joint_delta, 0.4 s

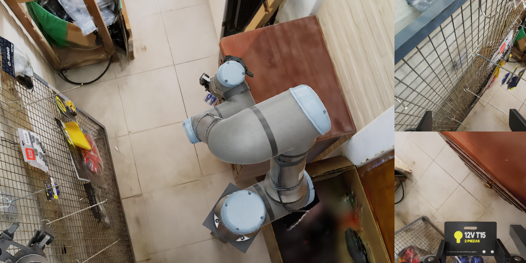R joints -121 -106 -142 -12 93 59, 293 -545 156, 17 -5 -98, -98 0 -17, 58. L joints -77 -54 -111 -77 83 12, 374 143 613, 48 -2 -88, -2 -100 1, 87. Camera 42 -67 1764, 14 -20 -97, -83 -56 0

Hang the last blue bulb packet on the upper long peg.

R680619541408523291499
